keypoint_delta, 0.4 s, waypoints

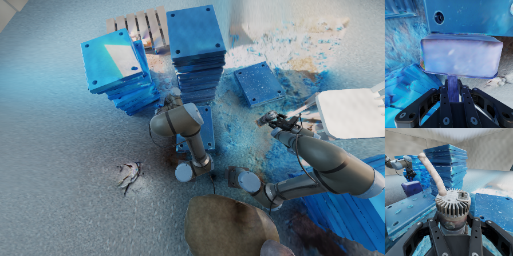R 576 925 357, -63 35 70, 74 1 67, 67. L -325 1031 504, -51 86 -3, 9 2 -100, 28. Camera 1347, -5 96 28, 100 5 0

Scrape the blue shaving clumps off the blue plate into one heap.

R506495499532500528472498474 L508501503496499530502500474
